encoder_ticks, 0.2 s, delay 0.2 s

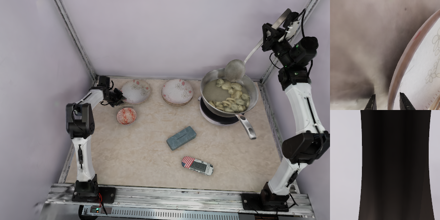R joints 0 112 121 6 -24 10, 574 -328 520, 88 41 24, 43 -90 -7, 8. L joints 2 135 103 -32 25 -51, 550 348 24, 41 -41 -82, 60 -55 58, 24. Camera -127 42 965, 54 4 -84, 5 -100 -1
2051,3324,3430,2116,1778,2163,8,2071,3581,3224,1684,2330,1468,24

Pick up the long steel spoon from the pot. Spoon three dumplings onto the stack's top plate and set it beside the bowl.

2051,3324,3430,2116,1778,2163,0,2071,3580,3226,1683,2331,1468,0
